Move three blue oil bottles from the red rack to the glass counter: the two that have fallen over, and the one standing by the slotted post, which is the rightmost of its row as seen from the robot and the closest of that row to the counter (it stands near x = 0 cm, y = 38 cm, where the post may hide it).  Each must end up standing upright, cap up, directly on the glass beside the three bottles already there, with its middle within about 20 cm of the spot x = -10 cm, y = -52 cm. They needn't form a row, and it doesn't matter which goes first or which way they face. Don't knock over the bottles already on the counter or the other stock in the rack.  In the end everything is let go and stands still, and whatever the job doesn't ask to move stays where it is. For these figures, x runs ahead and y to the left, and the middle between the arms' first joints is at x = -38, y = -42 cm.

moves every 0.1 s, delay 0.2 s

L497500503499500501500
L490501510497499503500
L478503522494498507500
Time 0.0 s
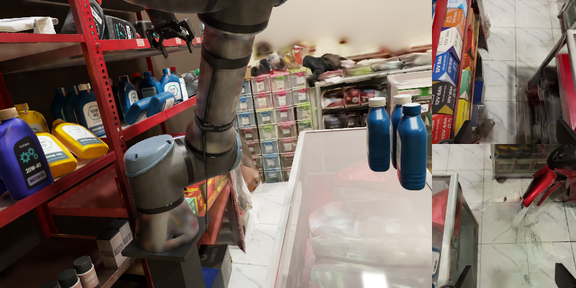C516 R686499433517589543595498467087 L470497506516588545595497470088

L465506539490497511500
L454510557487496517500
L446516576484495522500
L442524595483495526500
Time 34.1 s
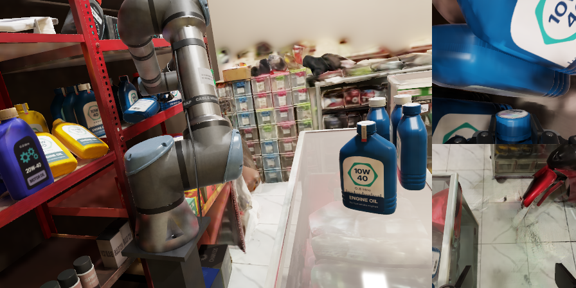C516 R686499433517589543594498467087 L416537603431553549562579500037

L494457479530490510490
L494458479531492509490
L494459478532493507490
L494458478532494505490
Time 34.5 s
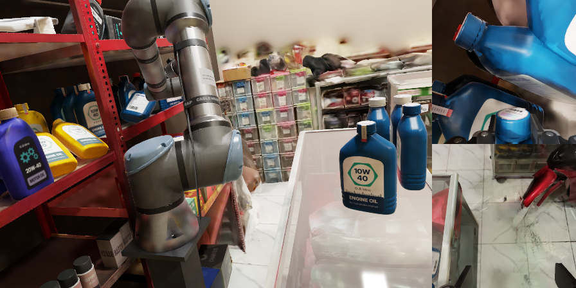C516 R686499433517589543594498467087 L414526599422534552552582525037

L494459477532495502490
L494460477533495500490
L494462476533496496490
L493464476533496494490
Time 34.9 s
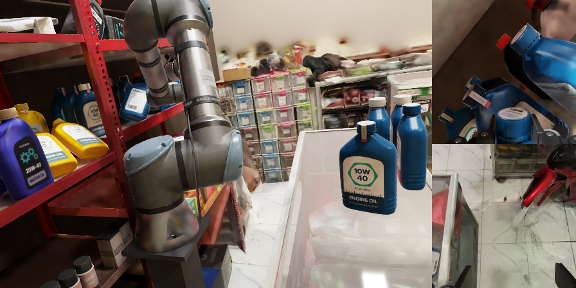C516 R686499433517589543594498467087 L413516594418515554546574548037

L492467476532497491490
L492468475532498490490
L492471475531498488490
L492474475530499486490
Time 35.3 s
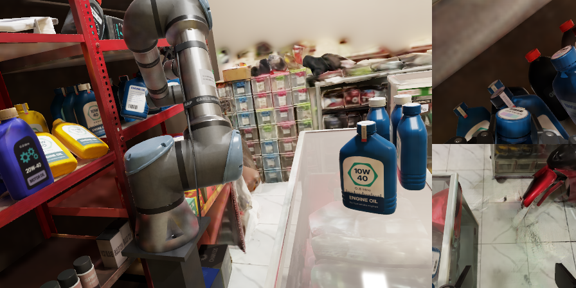C516 R686499433517589543594498467087 L412508588416504554547557568037

L493478476529499484490
L493482476529500483490
L494487482522500487490
L494490482522500486490
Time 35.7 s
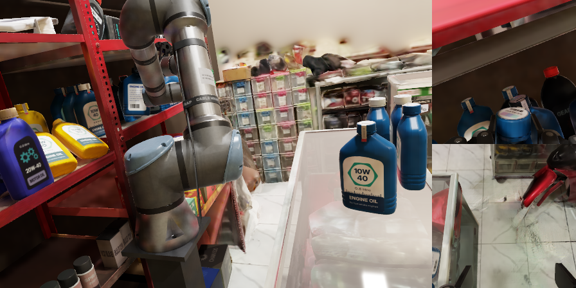C516 R686499433517589543594498467087 L410502583416500554551533580037

L494493482522500485490
L505489486517507488490
L516485490512514491490
L523486493507515495490
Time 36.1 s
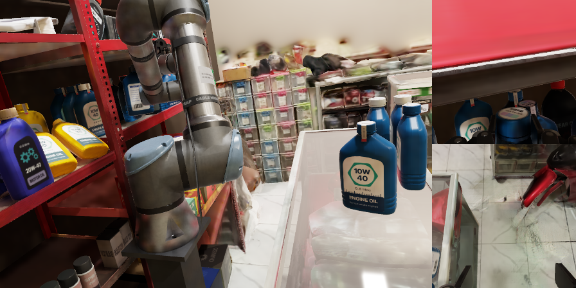C516 R686499433517589543594498467087 L409500578416500554554511584037

L526488494504515497490
L527491494502513499490
L526493494501511499490
L526494494501510500490
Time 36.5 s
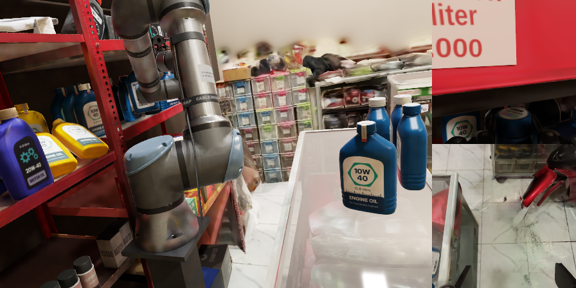C516 R686499433517589543594498467087 L412498577421500562562502579037

L526495494501509500490
L526496494501509500490
L524496494501508500490
L524496494501508500490
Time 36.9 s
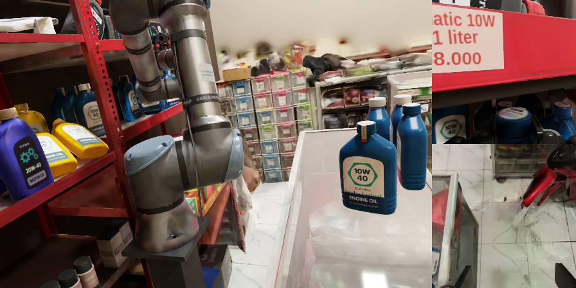C516 R686499433517589543594498467087 L419497576428500569569501572037

L524496494501508500490
L524496495501508500490
L525496495501508500490
L525496495501508500490
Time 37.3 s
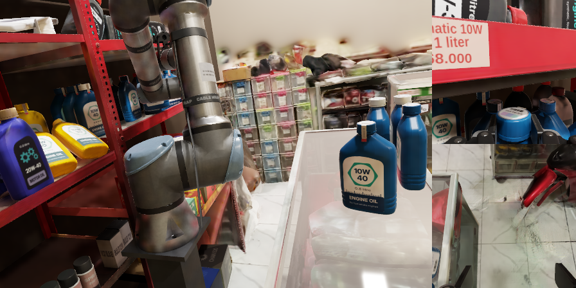C516 R686499433517589543594498467087 L425497574433500574574501567037

L524496495501508500490
L523496495501508500490
L521496495501507500490
L518496495501506500490
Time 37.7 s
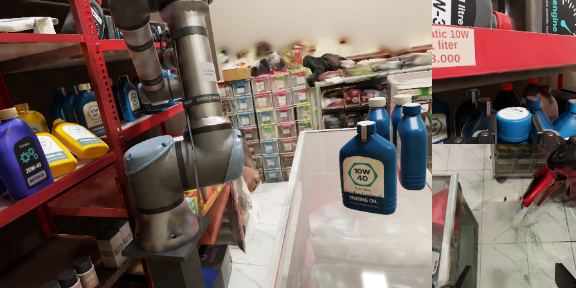C516 R686499433517589543594498467087 L431497574438500578578501562037

L528488495500513500490
L538479494500519500490
L534480495500517500490
L525483496501513500490
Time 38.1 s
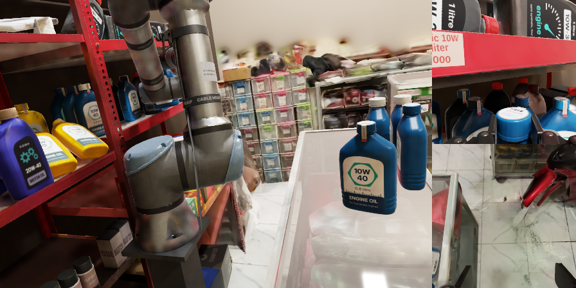C516 R686499433517589543594498467087 L436496573444500583583500556037

L515489497501508500490
L508493498501504500490
L503495498
L501496498
